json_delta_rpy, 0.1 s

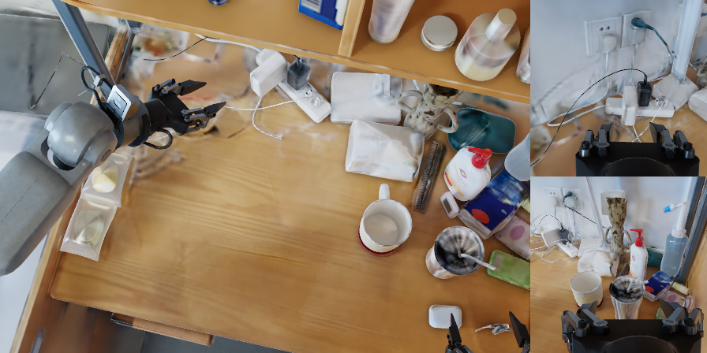R 293 -336 223, 79 21 -58, 26 -97 1, 89. L 572 168 160, 64 -49 -59, -55 -83 8, 54. Camera 119 -39 1332, 27 7 -96, 24 -97 0

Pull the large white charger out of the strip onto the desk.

{"left": {"position": {"x": 10.6, "y": -9.7, "z": -4.5}, "rotation": {"roll": 1.1, "pitch": -0.1, "yaw": 0.0}}}
